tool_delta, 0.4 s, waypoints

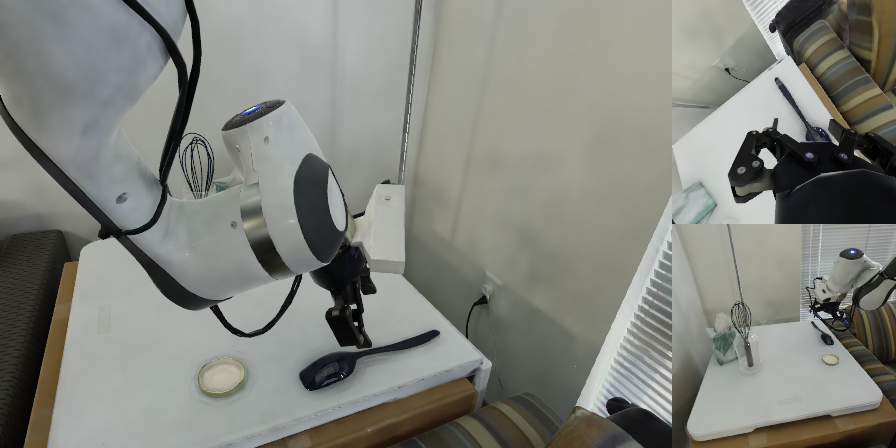R 70 391 486, 43 88 22, -12 29 -95, 88. Camera 477, 3 44 90, 100 -6 0

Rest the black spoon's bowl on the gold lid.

R507494501499498587501
